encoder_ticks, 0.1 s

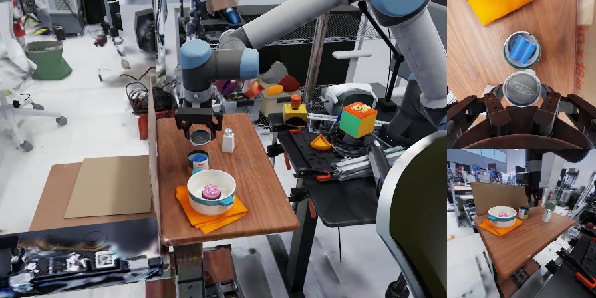R joints -184 -51 81 -118 -104 -84, 706 22 94, -4 -24 -97, 98 -17 0, 62. Camera 758 949 675, -11 -82 -56, -99 12 2
-50,1468,2965,703,867,1090,62

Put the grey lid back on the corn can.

-47,1471,2963,702,867,1093,49
